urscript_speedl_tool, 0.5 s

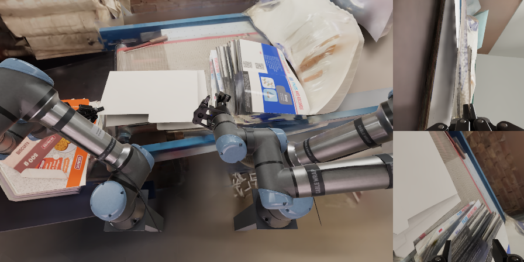R 72 672 490, -8 48 87, 41 -78 47, 51. L -466 868 584, 89 4 45, 0 -99 10, 3. Camera 941, 0 88 47, 100 0 0

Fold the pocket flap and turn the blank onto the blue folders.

speedl(in_tool([0.127, -0.115, 0.104, -0.10, 0.25, -0.56]), a=5) # right
rq_move(129) # right
speedl(in_tool([-0.041, 0.134, 0.113, 0.08, 0.24, -0.29]), a=5) # left
rq_move(255) # left
